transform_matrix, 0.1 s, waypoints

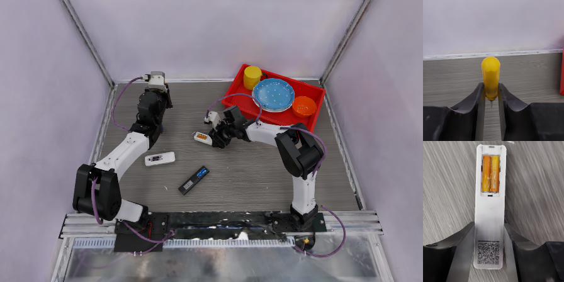R 356 13 31, 23 69 -69, 93 -37 -7, 35. L 458 208 265, 99 -7 -8, -7 -100 -1, 15. Camera -166 16 953, 49 1 -87, -1 -100 -2
right matrix: 0.301 0.926 0.227 0.356 0.620 -0.370 0.692 0.013 0.725 -0.068 -0.686 0.031; gripper: 0.035
left matrix: 0.076 -0.070 0.995 0.458 -0.013 -0.998 -0.069 0.208 0.997 -0.007 -0.076 0.265; gripper: 0.015

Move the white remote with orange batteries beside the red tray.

right matrix: 0.268 0.918 0.292 0.377 0.600 -0.396 0.695 0.011 0.754 -0.011 -0.656 0.031; gripper: 0.021
left matrix: 0.085 -0.072 0.994 0.458 -0.014 -0.997 -0.071 0.208 0.996 -0.008 -0.086 0.266; gripper: 0.000
